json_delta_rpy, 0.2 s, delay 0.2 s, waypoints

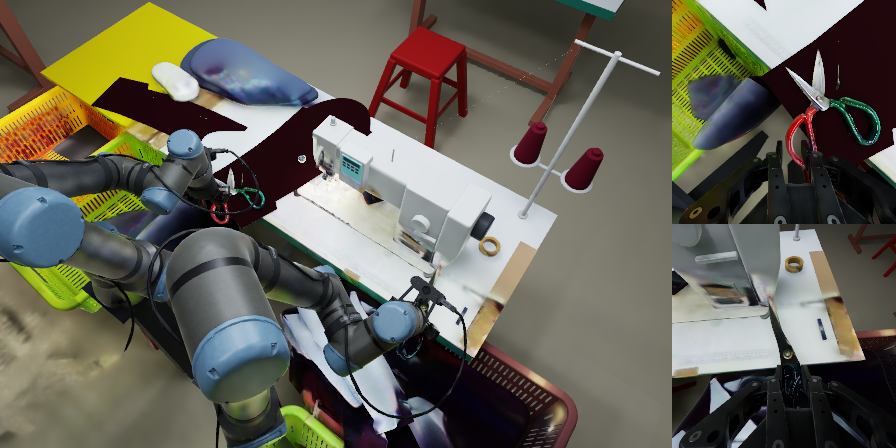R 358 -480 57, 50 -4 -86, -8 -100 0, 32. L 300 168 38, 10 9 -99, 69 -72 0, 31. Camera -122 -581 1189, 43 32 -85, 59 -80 0

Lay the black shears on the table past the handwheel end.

{"right": {"position": {"x": -1.0, "y": -34.1, "z": 0.1}, "rotation": {"roll": 0.0, "pitch": 0.0, "yaw": -7.5}, "grip": 0.00}, "left": {"position": {"x": -0.5, "y": 0.3, "z": -0.5}}}
